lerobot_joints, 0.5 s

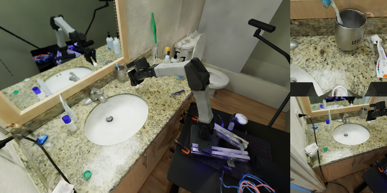R joints -22 116 90 -12 1 1, 506 -210 60, 73 -32 -61, -40 -92 -1, 28. Camera 224 480 671, 20 -68 -70, -96 -28 0
{"j1.pos": -22.3, "j2.pos": 115.9, "j3.pos": 90.1, "j4.pos": -11.7, "j5.pos": 0.9, "j6.pos": 1.1, "grip.pos": 38}

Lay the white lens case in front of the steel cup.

{"j1.pos": -30.0, "j2.pos": 118.3, "j3.pos": 92.0, "j4.pos": -11.8, "j5.pos": 0.3, "j6.pos": 0.2, "grip.pos": 0}
